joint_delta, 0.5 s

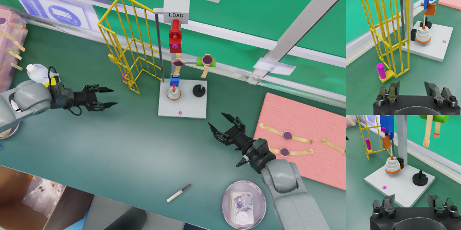R joints -3 15 -60 92 63 0 -26, 530 -237 116, 50 65 -57, 79 -61 0, 64. L joints 9 -25 48 -99 -54 23 17, 507 165 102, 44 -58 -69, -80 -60 -1, 53. Camera 295 -137 997, 23 7 -97, 28 -96 0

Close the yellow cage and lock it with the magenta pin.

R500500500500500500500501 L418427521659579506668501
